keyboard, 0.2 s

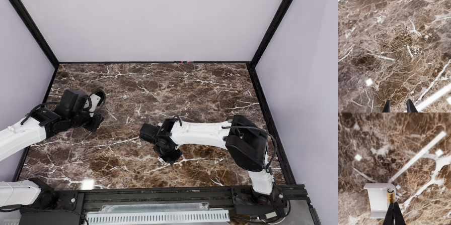R 13 811 275, 1 100 0, 72 -1 -69, 0. L -268 702 401, 27 81 51, 88 0 -47, 21. Camera 838, 2 85 53, 100 -2 0

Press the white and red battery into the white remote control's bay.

R> d1 f2 L> x1
